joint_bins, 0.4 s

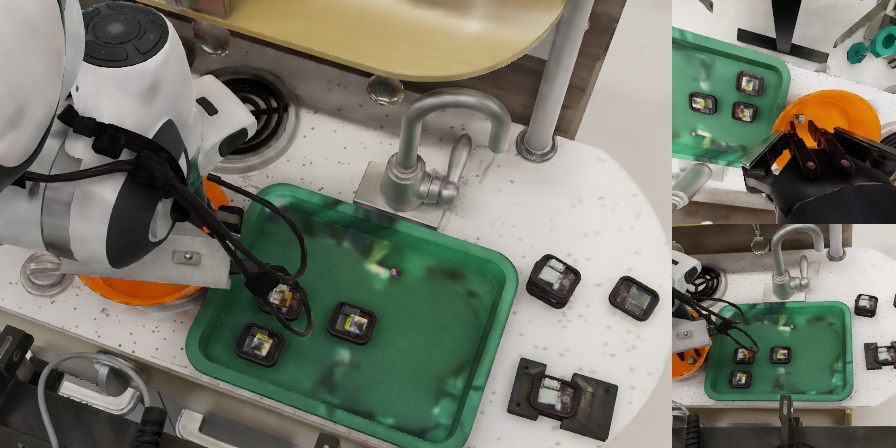R joints 13 51 -2 -119 5 170 -10, 524 104 35, 0 0 -100, -29 96 0, 29. Camera 153 -209 954, 44 18 -88, 38 -93 0

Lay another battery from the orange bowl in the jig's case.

128 126 128 127 129 126 129 24
